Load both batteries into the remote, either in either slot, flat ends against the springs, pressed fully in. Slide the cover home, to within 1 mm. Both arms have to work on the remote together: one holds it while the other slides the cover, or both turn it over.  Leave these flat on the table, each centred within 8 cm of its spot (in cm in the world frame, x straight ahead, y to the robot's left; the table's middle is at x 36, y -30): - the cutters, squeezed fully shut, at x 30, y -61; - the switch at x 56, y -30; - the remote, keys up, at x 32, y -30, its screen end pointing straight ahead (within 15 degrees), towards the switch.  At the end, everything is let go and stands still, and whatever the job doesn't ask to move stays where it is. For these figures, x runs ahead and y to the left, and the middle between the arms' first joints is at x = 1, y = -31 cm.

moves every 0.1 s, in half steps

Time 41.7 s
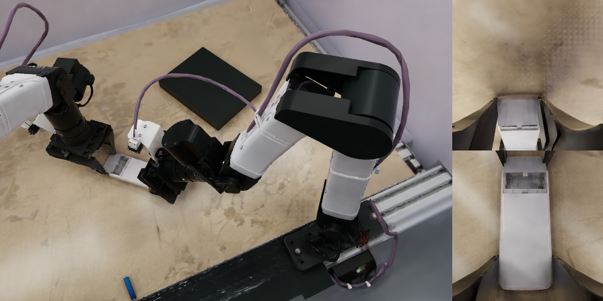C559 R457679344422556527532498595054 L429681355499600498533502595046

R503504499 L498500499498502499495
L498500499498500499495
R503504499 L497500501500500500505
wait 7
L484498506
L466494513
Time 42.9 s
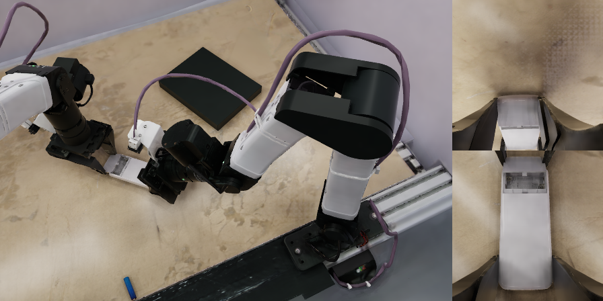C559 R457679344422556527532498595054 L429681355500600498534502594046

L450494519
L438502521
R503504499 L441514513
R503504499 L453526503491502500500
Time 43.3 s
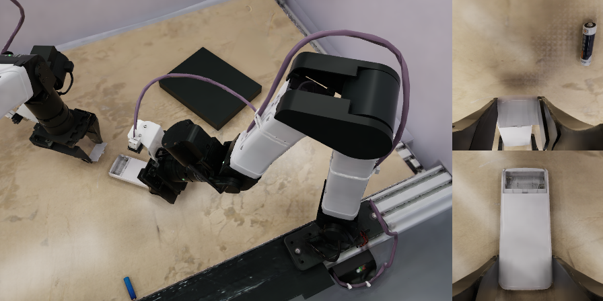C559 R457679344422556527532498595054 L421677359500600502532498595046

L466532498489502500500
R503502499 L472532498489502500500
L474528499492502499500
R503504499 L473526501494500499500
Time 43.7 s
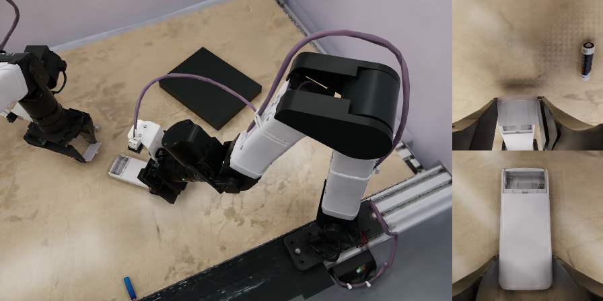C559 R457679344422556527532498595054 L417678360500600500534500594046

L474526499494500499500
L475526502494500499500
L480526500494500499500
L486526498494498499500
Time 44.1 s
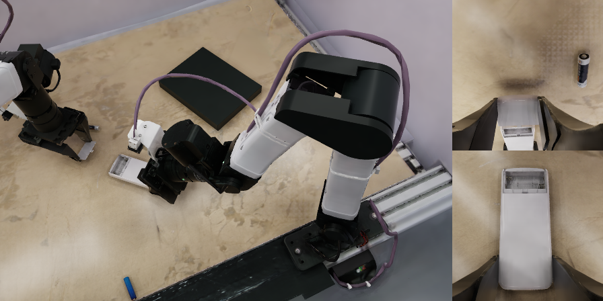C559 R457679344422556527532498595054 L415678361500600500534500594046

L489526495494498499500
L492526494494498499500
L492526494494498499500
L492526494494498499500
L494524495494498499500
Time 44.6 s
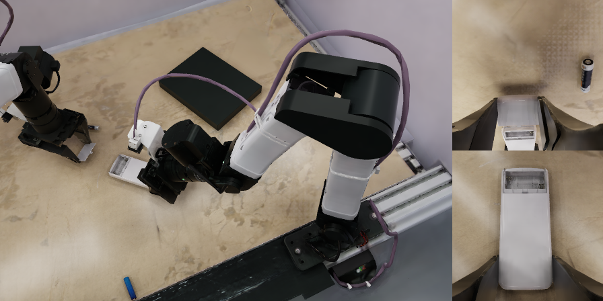C559 R457679344422556527532498595054 L414680361500600499534501594046

L495516498
L498506499
hold
hold
hold
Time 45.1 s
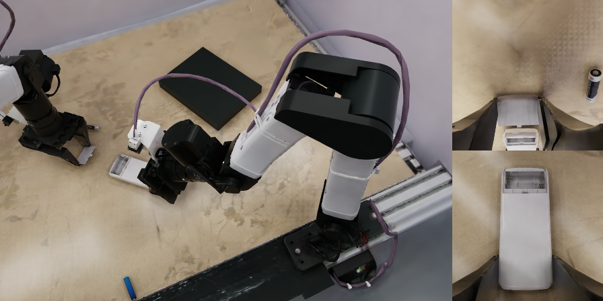C559 R457679344422556527532498595054 L414682360501600497533503594046

L501498503500500500517
R503504499 L501498503500500500517
L502498501500500500514
hold
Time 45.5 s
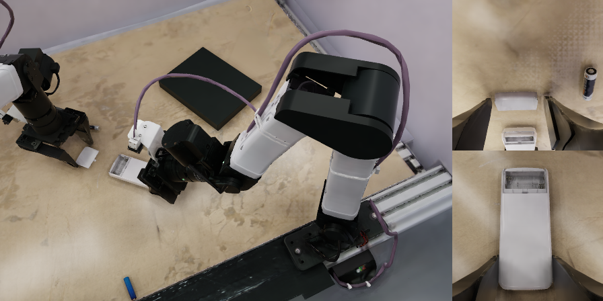C559 R457679344422556527532498595054 L413681361501600498533502594062

L502502496
L502502496
L502502496
L501476498
L501448498
L508432477505508504500
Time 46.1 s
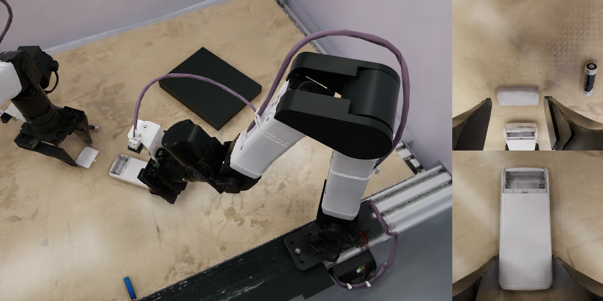C559 R457679344422556527532498595054 L413678361501600497534503594062

L518426455508516506500
L536430404510530511494
L549422377518540514494
L561428365525546518491
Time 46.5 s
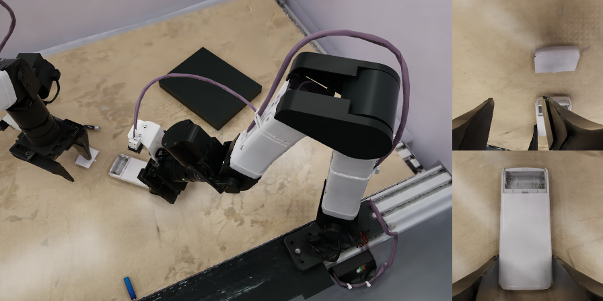C559 R457679344422556527532498595054 L419671344498600495545505589057

L560440371529548518495
L557462377531548518492
L556480376529546518495
L558492375527546519492
